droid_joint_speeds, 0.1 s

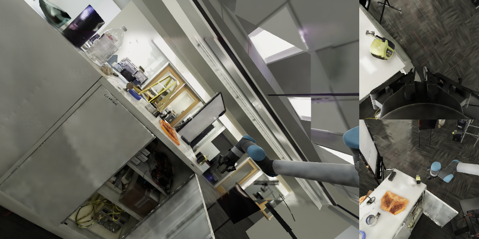R joints -230 -57 85 -127 -101 27, 523 -487 114, -6 -23 -97, -97 -21 11, 25. Camera 421 432 184, 59 -81 -5, -53 -43 73

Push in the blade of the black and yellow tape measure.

[0.03, 0.11, -0.25, 0.16, 0.09, 0.21, 0.70]
